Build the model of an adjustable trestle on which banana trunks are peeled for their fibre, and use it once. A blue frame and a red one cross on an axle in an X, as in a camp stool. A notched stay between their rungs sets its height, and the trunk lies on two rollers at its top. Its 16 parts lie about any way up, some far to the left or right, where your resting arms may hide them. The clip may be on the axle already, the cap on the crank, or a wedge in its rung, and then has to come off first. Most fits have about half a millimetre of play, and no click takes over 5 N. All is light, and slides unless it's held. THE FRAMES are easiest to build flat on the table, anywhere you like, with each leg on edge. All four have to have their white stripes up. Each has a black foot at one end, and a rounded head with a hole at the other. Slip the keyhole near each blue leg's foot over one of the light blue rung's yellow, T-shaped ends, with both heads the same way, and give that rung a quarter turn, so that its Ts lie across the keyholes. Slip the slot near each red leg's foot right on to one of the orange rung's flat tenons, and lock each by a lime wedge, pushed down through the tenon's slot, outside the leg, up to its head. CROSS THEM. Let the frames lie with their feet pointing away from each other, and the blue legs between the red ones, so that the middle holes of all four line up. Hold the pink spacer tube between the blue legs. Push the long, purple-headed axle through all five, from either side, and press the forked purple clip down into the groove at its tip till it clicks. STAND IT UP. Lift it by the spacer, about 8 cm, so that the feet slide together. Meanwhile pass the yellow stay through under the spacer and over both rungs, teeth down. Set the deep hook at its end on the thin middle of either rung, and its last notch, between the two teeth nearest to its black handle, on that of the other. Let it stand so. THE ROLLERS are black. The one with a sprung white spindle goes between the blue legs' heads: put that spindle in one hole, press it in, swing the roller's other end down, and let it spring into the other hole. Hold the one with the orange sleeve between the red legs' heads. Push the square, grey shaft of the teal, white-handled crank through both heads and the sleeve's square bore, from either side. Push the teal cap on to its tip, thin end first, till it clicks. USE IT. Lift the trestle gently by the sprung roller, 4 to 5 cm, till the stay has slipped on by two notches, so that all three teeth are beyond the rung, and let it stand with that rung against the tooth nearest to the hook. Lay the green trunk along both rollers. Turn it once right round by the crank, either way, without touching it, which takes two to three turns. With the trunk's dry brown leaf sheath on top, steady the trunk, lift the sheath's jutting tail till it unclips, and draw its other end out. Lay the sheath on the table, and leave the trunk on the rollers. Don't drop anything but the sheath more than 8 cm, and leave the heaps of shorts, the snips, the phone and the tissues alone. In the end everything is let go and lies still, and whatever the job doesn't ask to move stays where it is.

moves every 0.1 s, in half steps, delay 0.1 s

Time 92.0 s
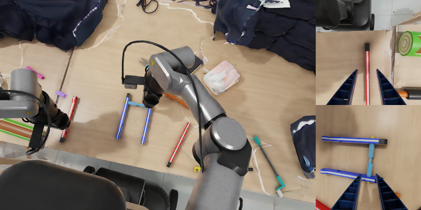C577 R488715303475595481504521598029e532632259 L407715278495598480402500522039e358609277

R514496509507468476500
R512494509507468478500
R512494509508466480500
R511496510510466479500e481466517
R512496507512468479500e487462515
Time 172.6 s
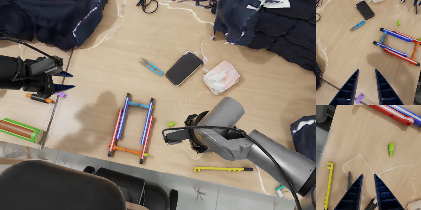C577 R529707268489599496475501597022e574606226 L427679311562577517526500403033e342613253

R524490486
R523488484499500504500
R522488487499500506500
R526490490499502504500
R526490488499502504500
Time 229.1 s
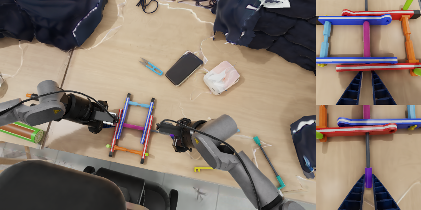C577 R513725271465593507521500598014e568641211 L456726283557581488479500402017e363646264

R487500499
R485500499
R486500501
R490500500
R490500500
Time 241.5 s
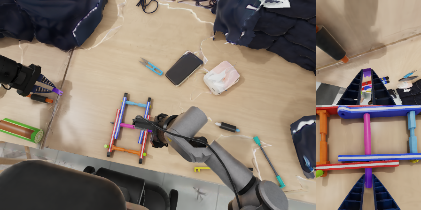C577 R494725275464593507520501598014e559648221 L395714315548587491546483587016e354611273

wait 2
L501498498501504498490e500500498
L511498493505512497490e500502498
L522498489509520494490e500504498
L536494479512532489490e500506498
L545492473515540486490e500508498
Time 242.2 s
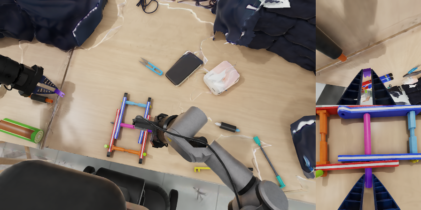C577 R494725275464593507520501598014e559648221 L399713312550586489558476578016e354611273

L554492469519546483490e500510498
L562490465522550480490e500514498
L565486462526554478490e500514498
L565482460527556475490e500514498
L563482461527556475490e500516498
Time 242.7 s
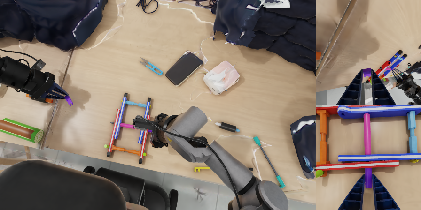C577 R494725275464593507520501598014e559648221 L413710304558580483579450536016e353613272

L559480462529554475490e500516498
L557478464531552474490e499514496
L552480465529548475490e499514496
L546480469526542478490e500514498
L537482473524536480490e499512496
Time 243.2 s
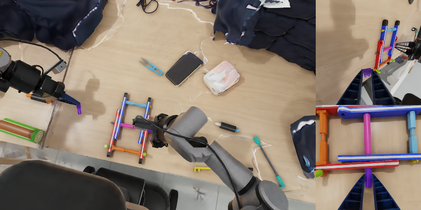C577 R494725275464593507520501598014e559648221 L425705296564573475571432484016e353616271

L532484478521532483490e500510498
L525490482514524489490e502508500
L518492490508514492490e502506500
L509498494503506495490e500504498
L505500495
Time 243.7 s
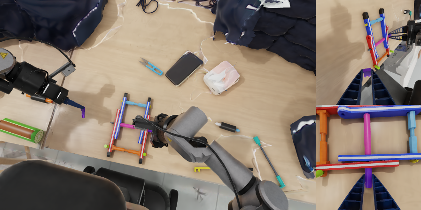C577 R494725275464593507520501598014e559648221 L429702293566570473560429464016e353617270

L505500497
L505500497
L505500497
L504500499
hold
hold
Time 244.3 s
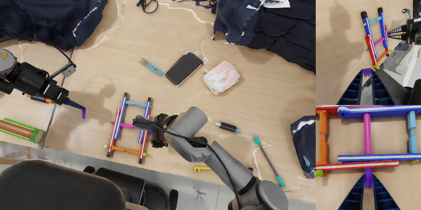C577 R494725275464593507520501598014e559648221 L430702293566570472560429464016e353618270

L502502500501500498490e500502498
L505504497505506497490e500506498
L509506494509512494490e502512500
L517506492514518489490e504516499
L518512490517522486490e506522499
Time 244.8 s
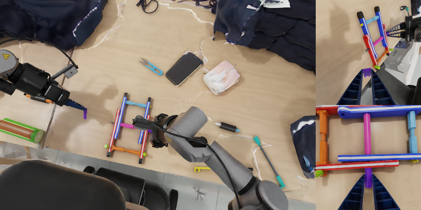C577 R494725275464593507520501598014e559648221 L432703292567568471553428454016e353620270

L522514489521526485490e506526499
L524514486525528482490e505528497
L528514487528530479490e507532494
L529516485530530477490e508536492
L531514485531532474490e508536492
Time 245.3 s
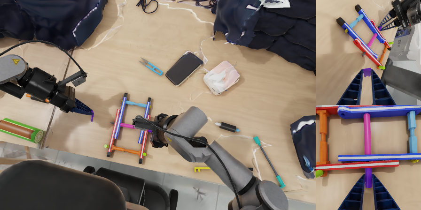C577 R494725275464593507520501598014e559648221 L439706289571563469523437426016e356628269

L529516485533530476490e510538489
L532514486533530476490e509538488
L532512486533528474490e511538487
L530512489533526474490e511536485
L526514490531524476490e511534485
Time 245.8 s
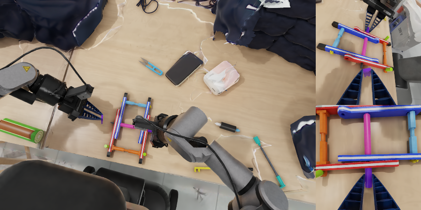C577 R494725275464593507520501598014e559648221 L447710286576556467487463408016e358637266

L526510490531522476490e511532485
L522510491530518479490e509528484
L519510494525516482490e507526484
L518508496521512485490e507522486
L514504497518510488490e506518488
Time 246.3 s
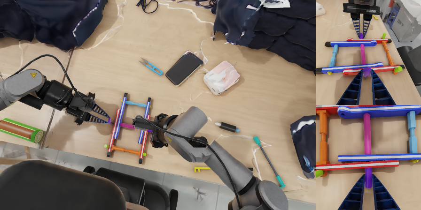C577 R494725275464593507520501598014e559648221 L453712284580550467467491406016e361644263

L509504496514508491490e502512489
L506502499509504494490e501506494
Le499502496
hold
hold
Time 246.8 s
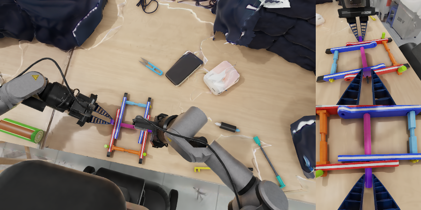C577 R494725275464593507520501598014e559648221 L454713283581549467463499407016e361646262

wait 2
L500504500
L498508500499500502490
L498510500
L500508500
L502508500
L500508500
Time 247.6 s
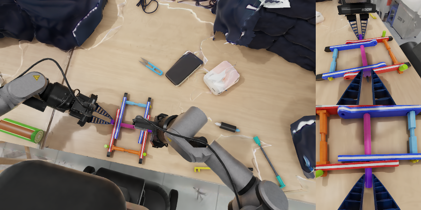C577 R494725275464593507520501598014e559648221 L454715284581549467463498407016e362647262

L500508500
L500508500
L501508498
L500508500
L500510500
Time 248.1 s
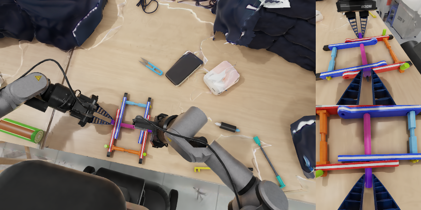C577 R494725275464593507520501598014e559648221 L454717283581549467463498407016e363648262

L500510500
L500504500
hold
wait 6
R500500500500500502514 L500504500500500500514
R500500500500500502511 L500504500500500500511
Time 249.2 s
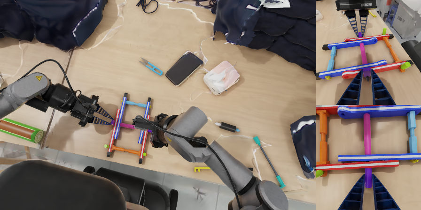C577 R493725275464593507520501598014e559648221 L454718283581549467463498407017e364649262

R500500500500502500508 L500504500500500502508
hold
hold
hold
R502454500500500500511 L498454500
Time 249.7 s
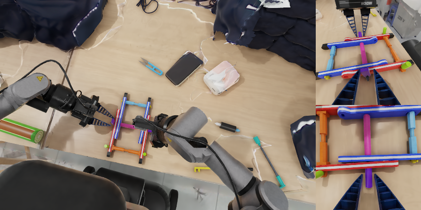C577 R493725275464593507521501598023e560648221 L454718283581549467463498407026e363648262

R502410500500500500511 L498408500
R502432510504498499506 L495436505
R502478508 L497484503
L496502501
L496502501
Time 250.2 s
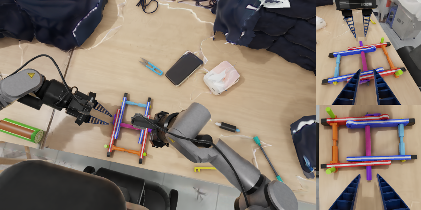C577 R494714275464593507520500598034e562644222 L454707283581549467463498407026e359643263

L496502501
L496502501
L496502501
hold
R503502497e503500495
R519506492499500502500e509500484
R537514483497500503500e515498466
R558520474495502503500e520496452
R574522464493502504500e525490439
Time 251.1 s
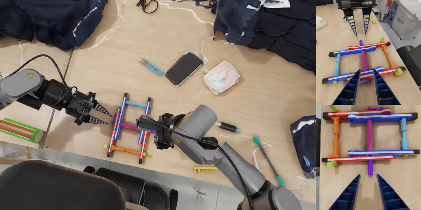C577 R500716272462592505518502598034e565643215 L454707283580549467463498407026e359643262

R590524456495502503500e527484430
R601522450497502503500e527478424
R607520440496502501500e525470422
R612514435496500499500e524462425
R614508433498498499500e521454430
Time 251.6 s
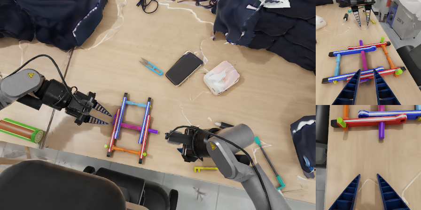C577 R525720258460592501515505599034e572636198 L454707283580549467463498407026e359643262

R612500435501496496500e518448434
R606494436501494494500e515446441
R596488443503492495500e511446452
R587486449503492495500e509446461
R576486456503494493500e507452470
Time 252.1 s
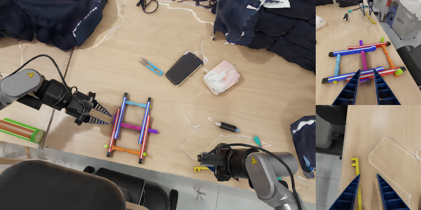C577 R550717244463593501506502600034e575624185 L454707283580549467463498407026e359643262

R560486466503494493500e505460478
R542488476501494496500e503470487
R525494486e501484494
R513498495e501494498
R506500499
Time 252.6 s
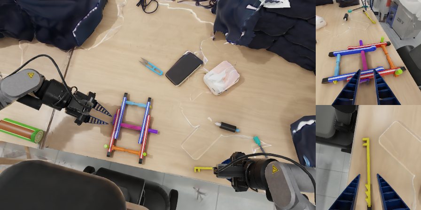C577 R558715238466594500502501600034e576617181 L454707283580549467463498407026e359643262

hold
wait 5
R500512500500500500491
R500524500500500500491
R496530501500500500494
R496530501
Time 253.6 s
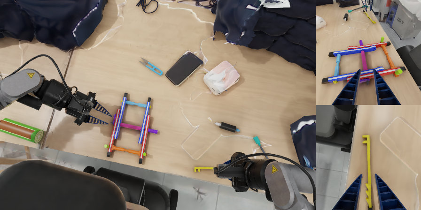C577 R559718238466594500502501600025e576619181 L454707283580549467463498407026e359643262

R496526501
R496526501
R499528502
R497528503
R497520503
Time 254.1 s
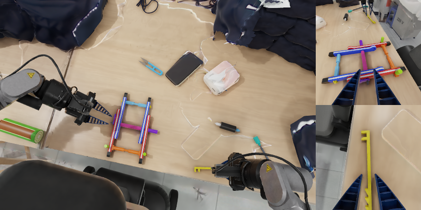C577 R559725238466594500503501600025e575624182 L454707283580549467463498407026e359643262

R496508501500500502475
R498502500500500500475
R498502500500500500488
R498502500500498500494
R498502500500500500494
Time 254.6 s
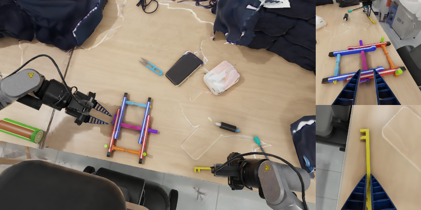C577 R559726239466594500502501600006e575624182 L454707283580549467463498407026e359643262

R498502500500500500494
R498454500
R498406500
R504432501
R503482495
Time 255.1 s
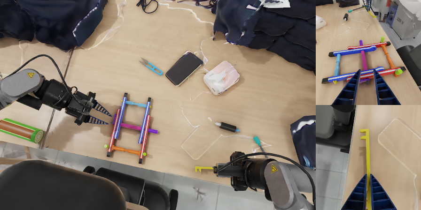C577 R559715239466594501502500600006e576618181 L454707283580549467463498407026e359643263

R499500494
hold
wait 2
R489494505504494499494 L503490505495496503500
R480490511507488496494 L507480511489492507500
R478488513509486494494 L512474516492492508500
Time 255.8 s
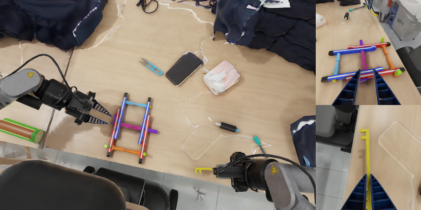C577 R557714240467594501498498600007e576615181 L454705284580550467466493406026e359641263

R478488513509486494494 L512474516492492508500
R482490510507488496494 L509478512494494508500
R480490513509490496494 L509478512491494506500
R481490515509488496494 L509476512489494507500
R476488512509486496494 L509474514489492507500
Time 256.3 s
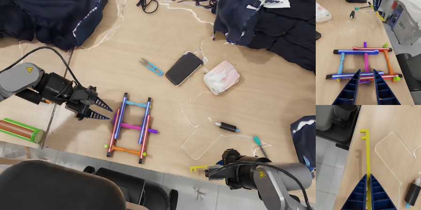C577 R552711243471595505488491599007e577613180 L456701287579553469474483405026e359638267

R479488515511486495494 L511474514489492507500
R480490511507488496494 L511478512491494504500
R480490511507488496494 L511478512491494504500
R478488513510486498494 L509478512489492505500
R477488516512486497494 L509474514488492503500
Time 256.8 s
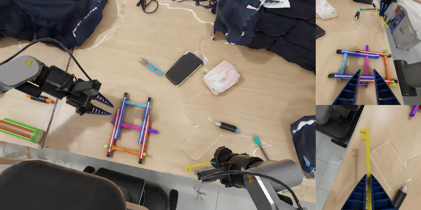C577 R546708246473596510475483595007e577612181 L458695291578554469483470406026e360634270

R479488515512488497494 L509474514489492505500
R480490511508490498494 L508480515491494504500
R482490510508488498494 L509478512490494502500
R478488513510486498494 L509478514486492501500
R477486516512486497494 L511474514486492501500
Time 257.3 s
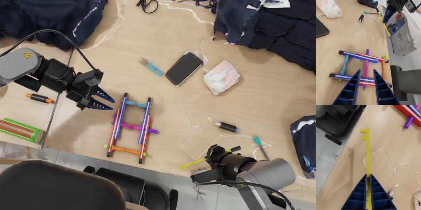C577 R541705249474595515464476590007e577611180 L460689294579553468491459409026e361632273

R477486516512486499494 L513474513486490501500
R480490513510488500494 L512478509490494500500
R480490513508490498494 L511480512490494500500
R476488514510488500494 L511476514486492501500
R475488514511486502494 L513474511485492499500
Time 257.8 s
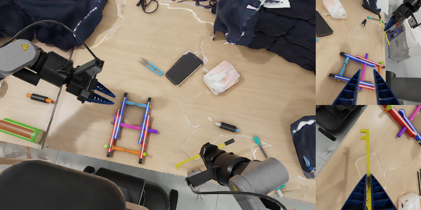C577 R536702252473594520455469584007e577611181 L461684297580551469499449414026e363631275

R476488514510486500494 L515474511487492497500
R479490515510488500494 L514478509489494498500
R476490514511488502494 L517476510489494496500
R476488514511488502494 L517474510487492495500
R475488514511488502494 L515474511485492495500
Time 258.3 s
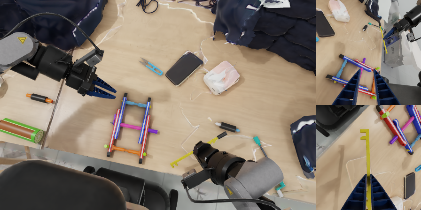C577 R530699255470592525445462574007e577612181 L464678300583547470506438421026e364630277

R475488516511486502494 L515472513487492497500
R478490513509488502494 L517476510489494496500
R477488516509490504494 L515476511488494494500
R475486516511488504494 L515474511486492493500
R475486514511486504494 L517472512488492493500
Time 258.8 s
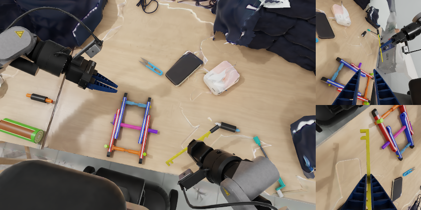C577 R525697258466590529438456565007e577613181 L466673303586541470509430429026e365630277

R475488514511486504494 L517472510488492493500
R478490513509490502494 L514476509488492494500
R476488514509490504494 L515476511488492494500
R475488514511488504494 L513476511488492493500
R475488514509488504494 L515474513488492491500
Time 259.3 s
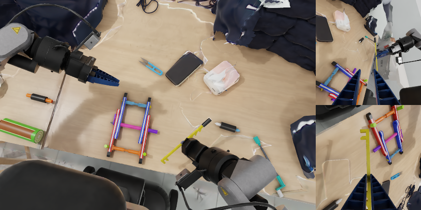C577 R519694262461586533432449553007e577615182 L468668306590535473512422438026e365630278

R473486515510486506494 L515476513488492491500
R479488515509488504494 L514478509490492492500
R483490514509490504494 L512478509490492492500
R479488515510488506494 L512476507488492491500
R477488516510488506494 L515474511487492489500
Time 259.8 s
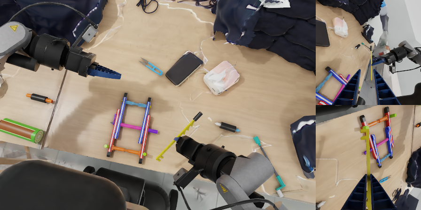C577 R513691264454582534429443540007e577618183 L470662310594526478511416447026e365631277

R477488518510488506494 L515476511489492488500
R481490515507490504494 L512478509491492490500
R481490515507490504494 L509488502495496495500
R477488516508488506494 L507494496
R477488516508488508494 L505496497
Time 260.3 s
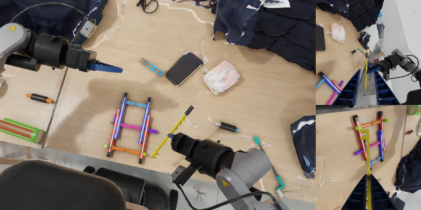C577 R507687268445576534428436526007e576622185 L472658312597519482509412454026e365632276

R477488516510488506494 L505496497
R481490515507490504494 L505496497
R478490513506490507494 L505496497
R479488515508488508494 L504498499
R477488516508488508494
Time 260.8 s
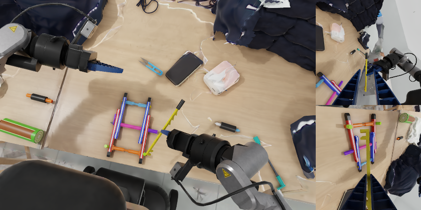C577 R502684271437570533429431513006e575627189 L472658312597519482508411454026e365633276

R477488518506488507494
R480490513506488507494
R481488515508490506494
R476490514506488509494
R475488516506486509494
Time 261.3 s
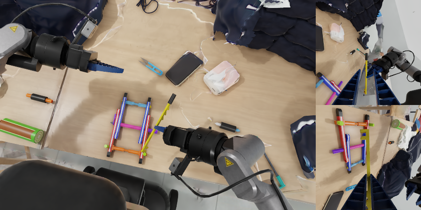C577 R496682274429564529433426500006e574632193 L472658312597518482508411454026e366633276

R477488518506488509494
R479488515506490507494
R478490513504490507494
R476488514506488509494
R475486516507486511494
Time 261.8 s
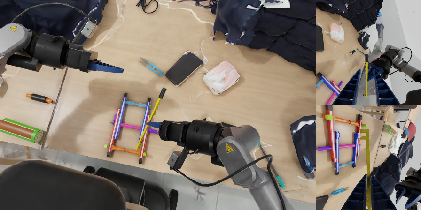C577 R491679277422558524439422489006e571638199 L472658312597518482508411454026e366633276

R475486516505486511494
R481488515504490507494
R480490513504490507494
R478490511504488509494
R478490513504490507494
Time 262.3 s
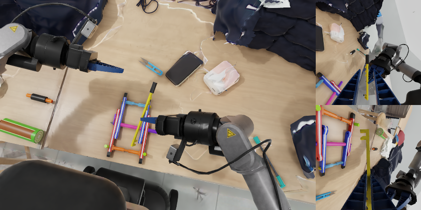C577 R485676280415550517447418480007e568643205 L472658312597518482508411454026e366633276

R482490512502492508494
R484490510502492508494
R484494510503492505494
R487494507503494503494
R487494507501494504494
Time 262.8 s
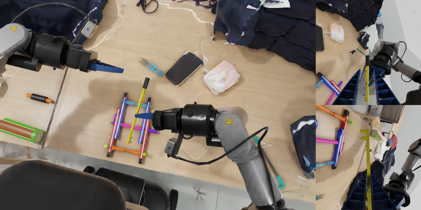C577 R482674282412546512453416474007e565646211 L472658312597518482508411454026e366633276

R487494507501494506494
R487494507501494506494
R491496506501494504494
R491496506
R491496506501496504494
